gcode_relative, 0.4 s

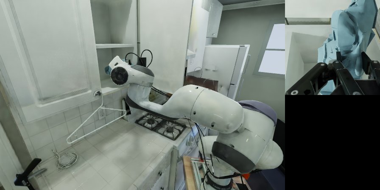R 539 -232 602, 14 -98 -15, -3 15 -99, 36. Camera 329 567 777, 15 -91 -38, -99 -16 0

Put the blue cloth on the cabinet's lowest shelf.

G91 G1 X45.9 Y-21.6 Z-6.0 A0.6 B0.0 C10.6 S2.0
